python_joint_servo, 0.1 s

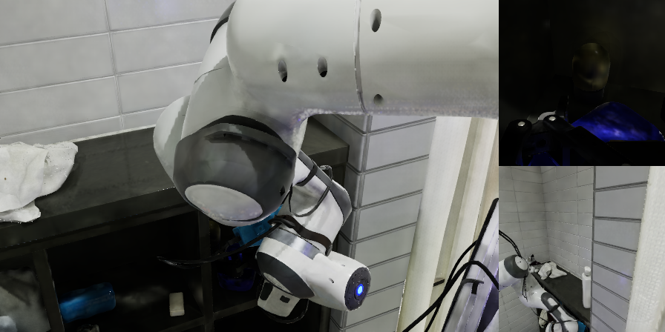R joints 10 98 -31 -94 -161 113 36, 537 -326 38, 88 -34 -34, -36 -93 0, 88. Camera 73 412 738, 43 -75 -51, -87 -50 0
arm.servo_j([0.177, 1.716, -0.539, -1.638, -2.804, 1.967, 0.636])
arm.gripper.move(0.088)

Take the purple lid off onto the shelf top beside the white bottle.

arm.servo_j([0.184, 1.724, -0.533, -1.717, -2.818, 1.910, 0.664])
